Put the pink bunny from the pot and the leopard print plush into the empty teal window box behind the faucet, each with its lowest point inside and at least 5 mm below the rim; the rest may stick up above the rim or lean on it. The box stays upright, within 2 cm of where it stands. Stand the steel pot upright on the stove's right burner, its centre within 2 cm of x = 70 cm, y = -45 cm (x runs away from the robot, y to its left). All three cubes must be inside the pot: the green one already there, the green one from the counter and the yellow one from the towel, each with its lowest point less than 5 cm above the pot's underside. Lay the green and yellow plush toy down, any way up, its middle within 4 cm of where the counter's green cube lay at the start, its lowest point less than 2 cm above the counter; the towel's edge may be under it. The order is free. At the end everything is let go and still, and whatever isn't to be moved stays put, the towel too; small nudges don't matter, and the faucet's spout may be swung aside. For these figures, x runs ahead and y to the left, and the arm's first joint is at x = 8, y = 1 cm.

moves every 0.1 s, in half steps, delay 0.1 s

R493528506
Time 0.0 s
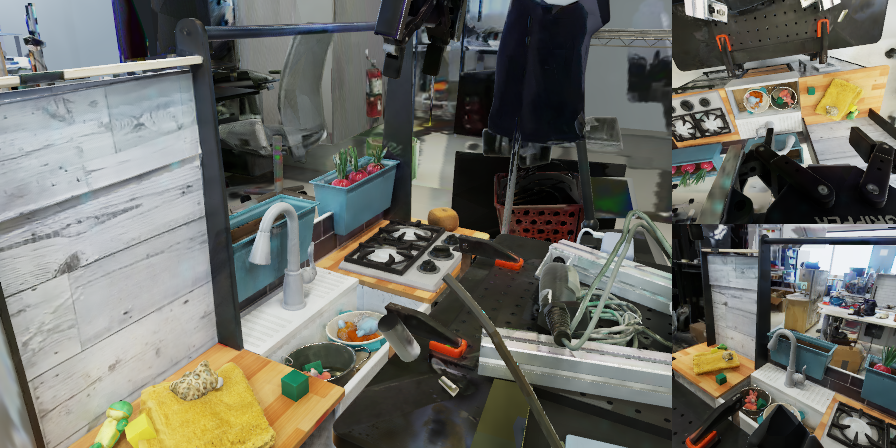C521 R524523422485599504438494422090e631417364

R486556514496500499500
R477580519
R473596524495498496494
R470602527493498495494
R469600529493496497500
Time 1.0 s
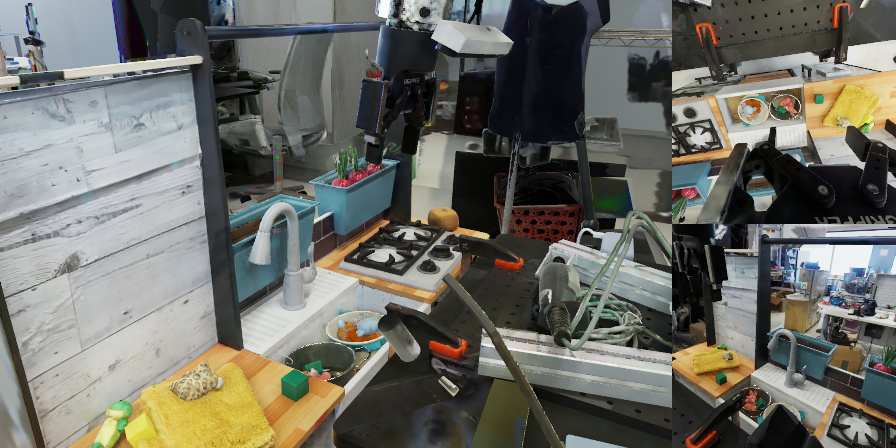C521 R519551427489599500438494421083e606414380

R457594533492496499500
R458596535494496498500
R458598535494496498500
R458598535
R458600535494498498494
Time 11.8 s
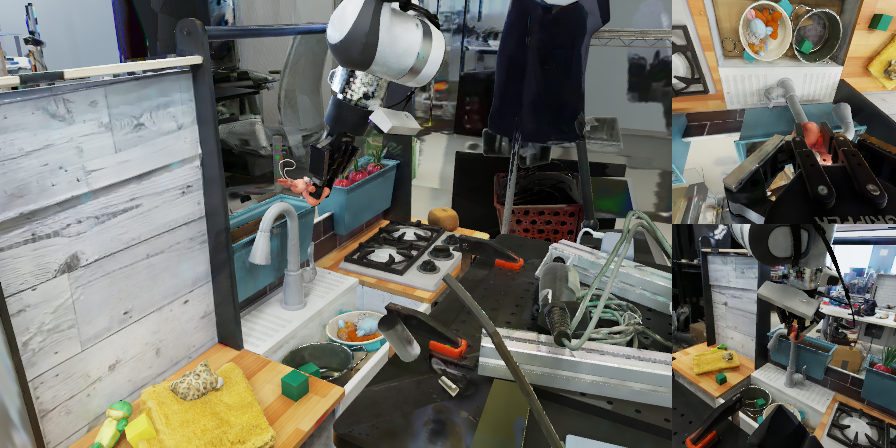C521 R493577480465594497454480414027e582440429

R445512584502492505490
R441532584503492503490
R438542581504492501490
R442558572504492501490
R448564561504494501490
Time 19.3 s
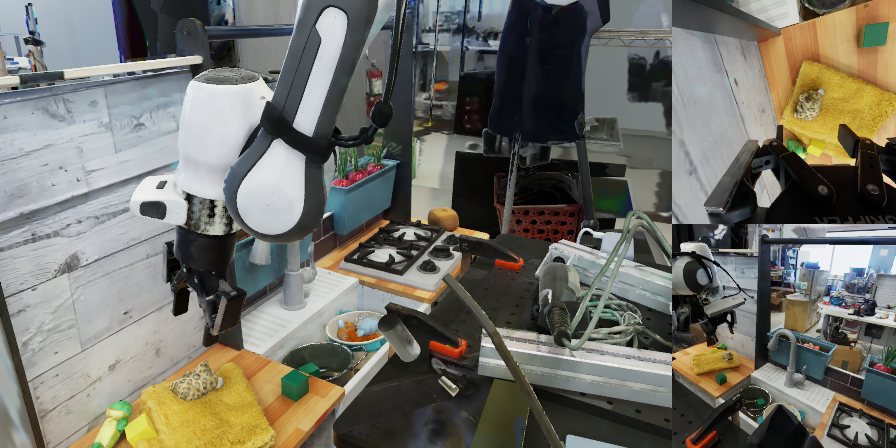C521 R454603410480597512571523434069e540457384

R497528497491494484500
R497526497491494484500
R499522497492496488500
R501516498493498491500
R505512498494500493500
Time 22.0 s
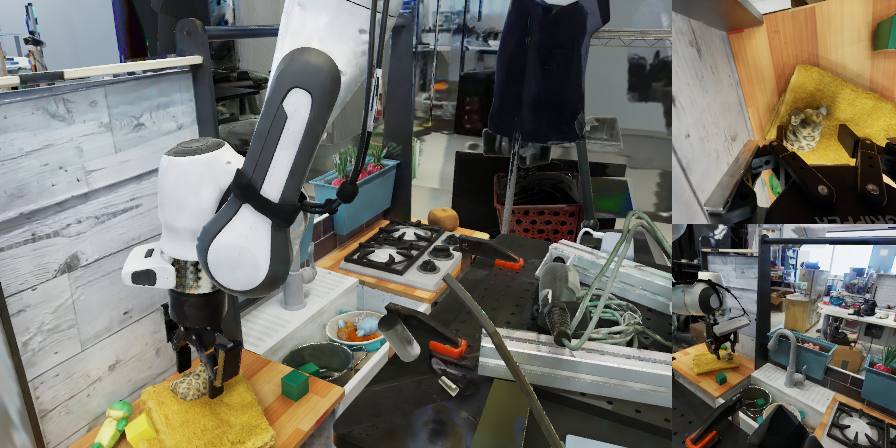C521 R454626410492599507576511436069e534476389

R482508502500504506460
R485504500500504506460
R489502500500504506460
R491502501500504506460
R494502500500504504465
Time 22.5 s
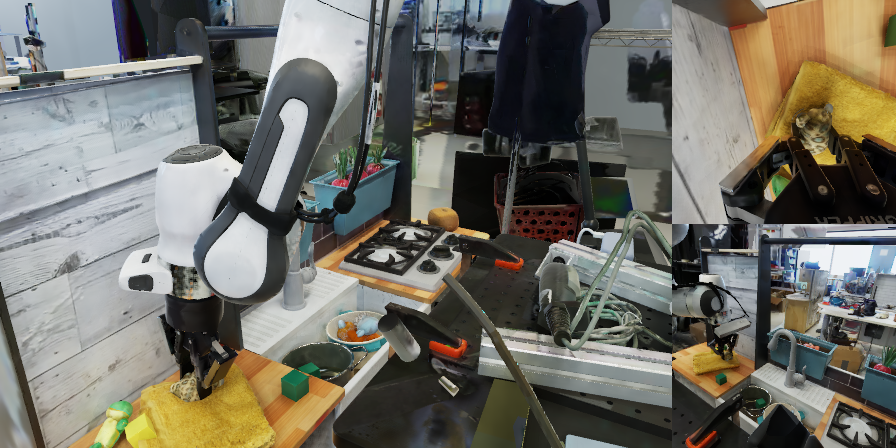C521 R452627410491599507576512436033e533478389

R496502499499504504469
R498502499499504502469
R498500499499502502469
hold
hold
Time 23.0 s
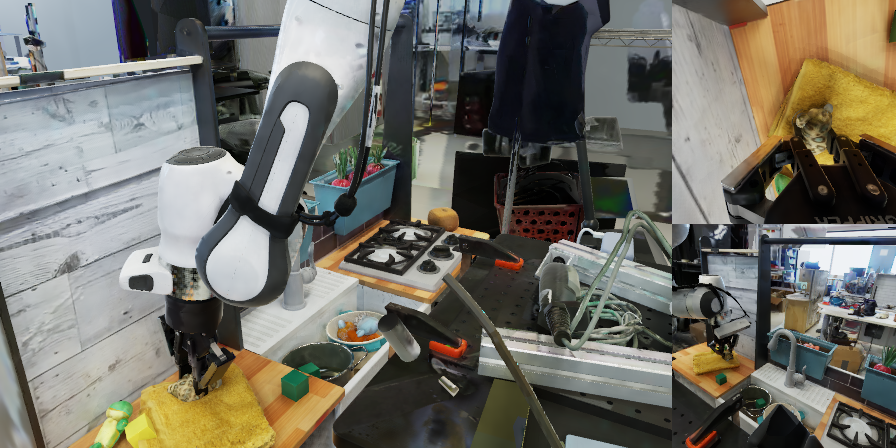C521 R451628410489599507575513435031e533478390

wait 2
R503476497
R506454496
R510408495
R516366493
R523380492
R533412492500500494490
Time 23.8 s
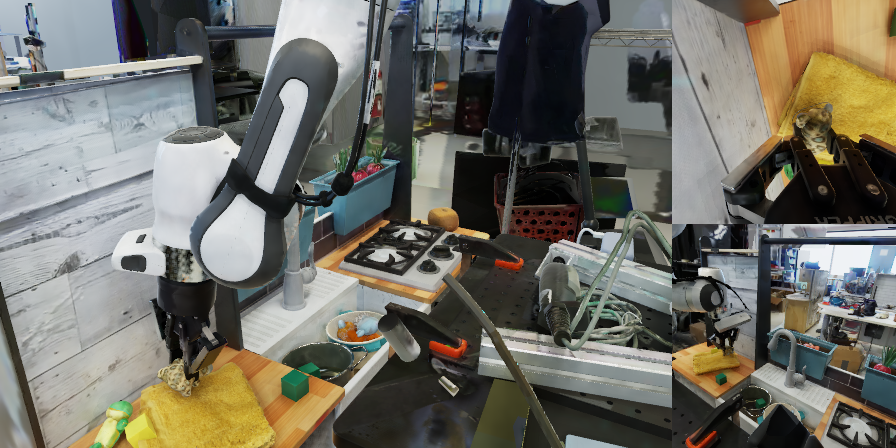C521 R448619410486599507574516434031e534474390

R540450492499500491490
R540478492499500491490
R535490492501500492490
R528490494501500492490
R521486495500500494490
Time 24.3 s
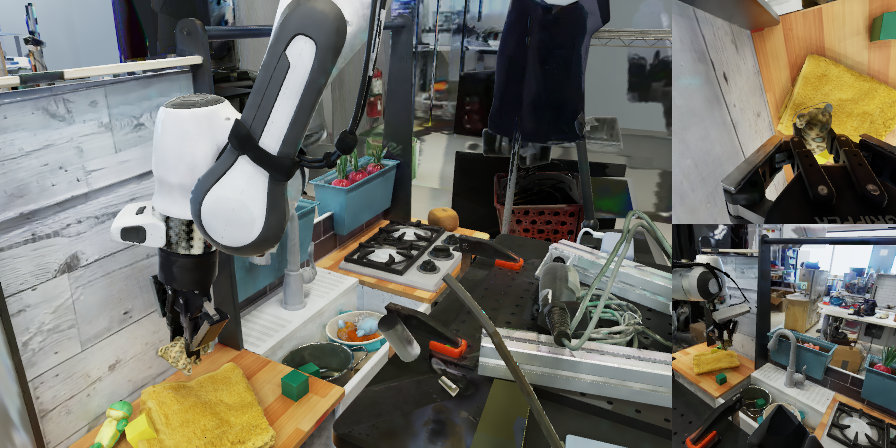C521 R450612410487599507574514434031e537466389

R512484496
R505486498
R503492499
hold
R499504504
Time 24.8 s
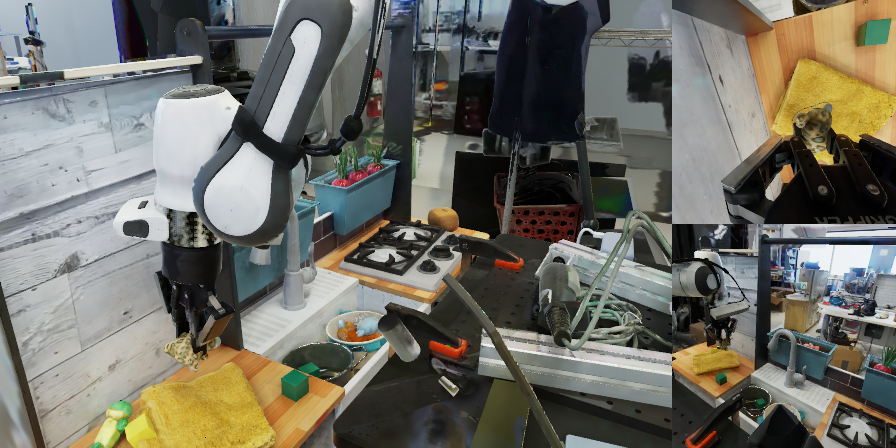C521 R453610409489599507574512434030e538463389

R498506506
R498506506
R496506505
R497506503
R496506500
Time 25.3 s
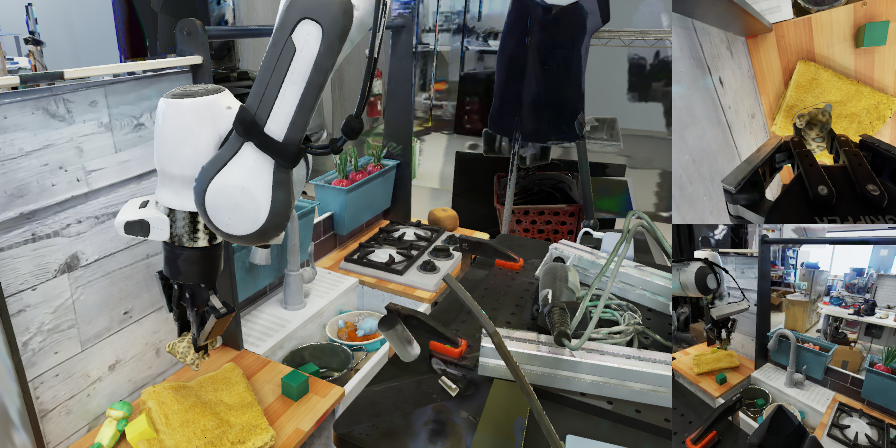C521 R453610409490599507574512434030e538463389

R496506500
R496506500
R496506500
R495504502
R493502502
R493500502
R493500502
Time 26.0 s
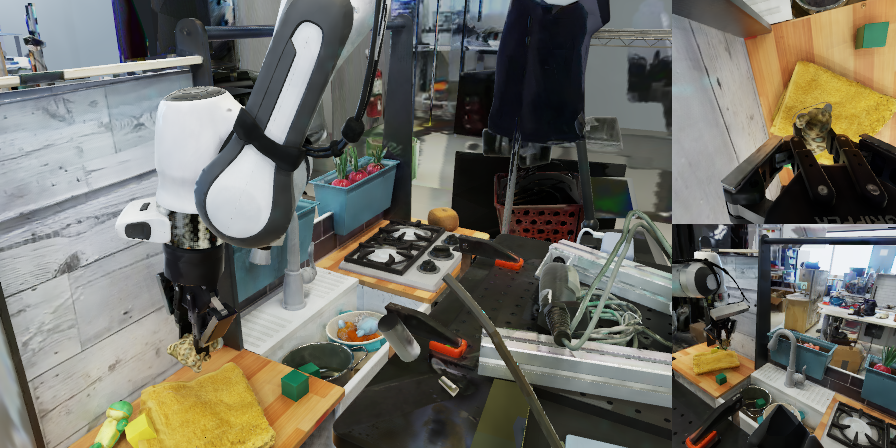C521 R453610409490599507574512434030e538463389

R493500502
R496502500
hold
hold
hold
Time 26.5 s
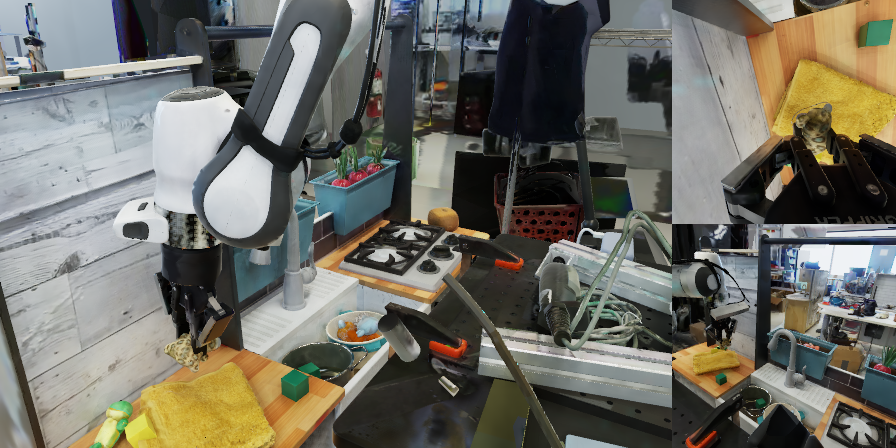C521 R452610409489599507574513434030e538463389

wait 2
R536476501499512513490
R569454504498524523490
R609432506495534528490
R638412505493540529490
R616418500494530521490
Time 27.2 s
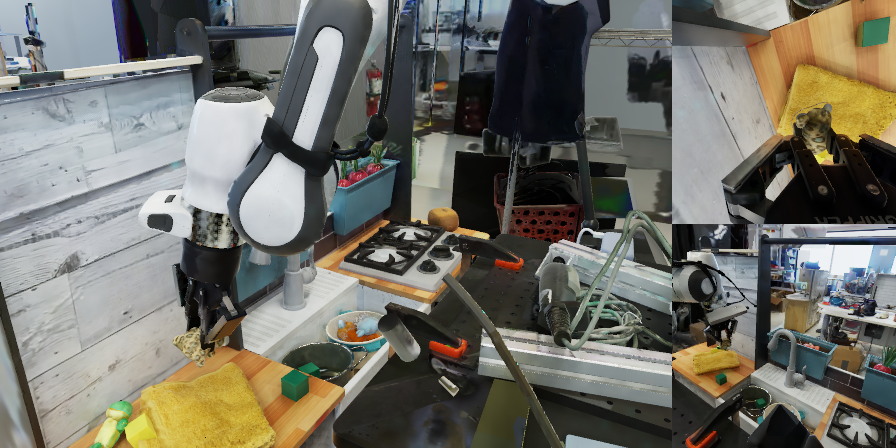C521 R457608411478597509564522427030e540459389

R608406521494530521490
R599396543492534525490
R584400561487542523490
R573406565479546520490
R555414567474546516490
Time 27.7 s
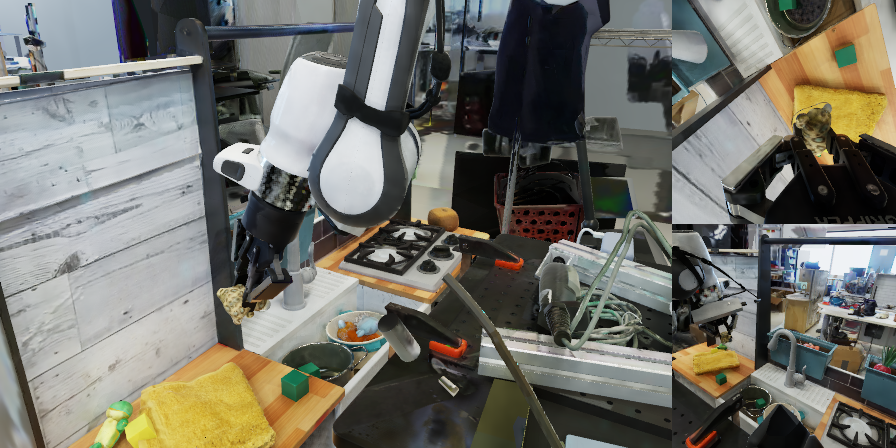C521 R470594418465593512542527414030e549447393

R540418567473546515490
R529420574471546514490
R524422576469546514490
R520428575472542511490
R516432573473538509490
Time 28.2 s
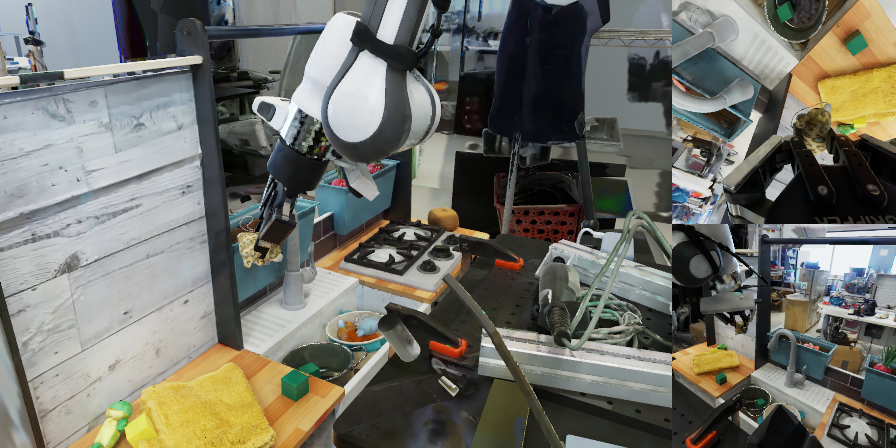C521 R473582435457590509510515402030e562440409

R510442558478530506490
R501446556478530506490
R498448559476532508490
R498456549478526506490
R498460555477530508490
